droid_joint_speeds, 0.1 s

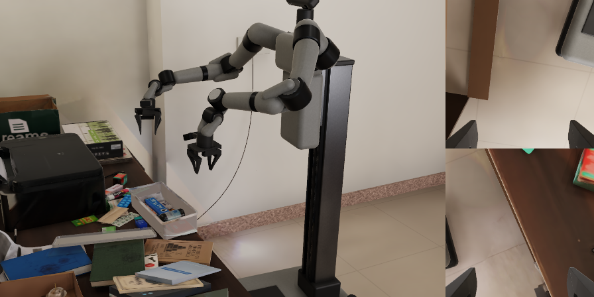R joints -17 51 -10 -92 1 16 -74, 557 -285 168, 17 55 -82, 95 -31 0, 55. L joints -43 39 -63 -113 1 71 -48, 446 95 139, 3 -8 -100, -96 -27 0, 55. Torso joints 693. Base. Camera 960 1713 832, -32 -88 -34, -94 34 0

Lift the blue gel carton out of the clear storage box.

[0.00, 0.00, 0.00, 0.00, 0.00, 0.00, 0.00, 0.37, 0.00, 0.00, 0.00, 0.00, 0.00, 0.00, 0.00, 0.38, 0.000, 0.049, 0.001, 0.00]
